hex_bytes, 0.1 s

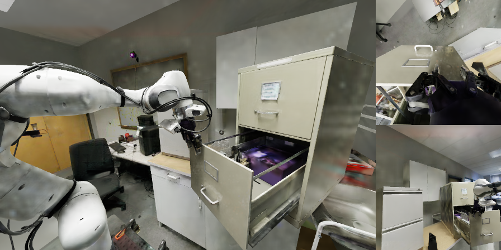R 17 252 537, 20 97 11, -48 0 87, 65. Camera 639, -1 24 97, 100 5 0

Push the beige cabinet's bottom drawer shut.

7658018348067BC7FE420
